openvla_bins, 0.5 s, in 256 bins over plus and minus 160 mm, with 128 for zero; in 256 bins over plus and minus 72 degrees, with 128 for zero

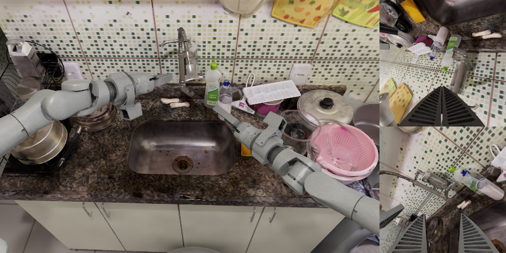R 111 -40 1007, -53 -48 70, 55 43 71, 68. L -68 -164 995, 62 -28 73, -78 -18 60, 0. Camera 1030, -3 -62 -79

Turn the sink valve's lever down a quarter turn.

128 128 128 128 128 128 148 152 132 195 127 104 150 0
